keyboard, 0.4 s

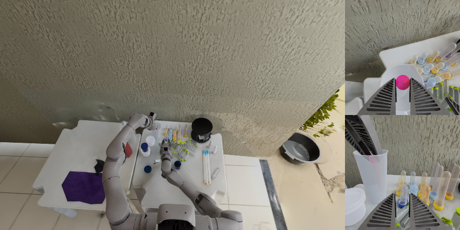R -74 1230 749, -4 34 94, 100 1 4, 31. L -161 1156 840, 19 87 45, 92 0 -39, 31. Camera 1317, -1 76 65, 100 2 0

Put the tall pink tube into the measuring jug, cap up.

L> a1 j1 z15
